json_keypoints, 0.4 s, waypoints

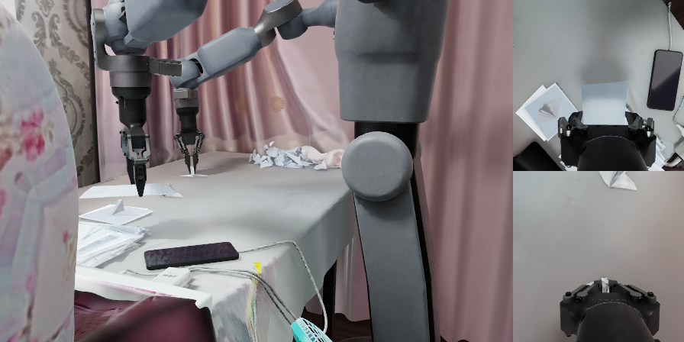R 583 -105 20, -15 13 -98, 92 39 -8, 12. L 400 380 91, 0 0 -100, -74 67 0, 80. Camera -148 1044 294, 40 -89 -20, -91 -41 0
{"right": {"points": [601.0, -121.1, 137.8, 568.8, -111.7, 21.5, 597.9, -99.2, 18.8]}, "left": {"points": [399.2, 380.2, 210.8, 362.4, 413.4, 90.6, 436.8, 346.6, 91.0]}}

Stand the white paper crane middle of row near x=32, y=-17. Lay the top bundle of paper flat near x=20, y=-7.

{"right": {"points": [604.7, -130.3, 182.5, 573.8, -120.6, 66.0, 600.9, -108.9, 63.6]}, "left": {"points": [386.9, 209.6, 206.7, 358.6, 244.1, 86.6, 415.7, 175.3, 86.7]}}
